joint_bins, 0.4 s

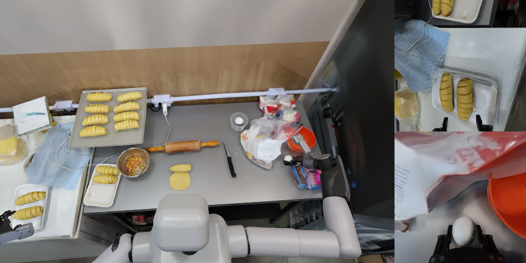R joints 52 99 -61 -84 58 40 46, 404 -542 28, 47 18 -86, 35 -94 -1, 45. L joints 81 51 -105 -75 -8 -43 -80, 147 726 150, 61 12 -78, -77 -16 -62, 55. Camera -97 -18 1144, 54 -3 -84, -6 -100 0

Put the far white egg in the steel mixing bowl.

135 161 146 112 139 131 143 142 128 128 128 128 128 128 128 199
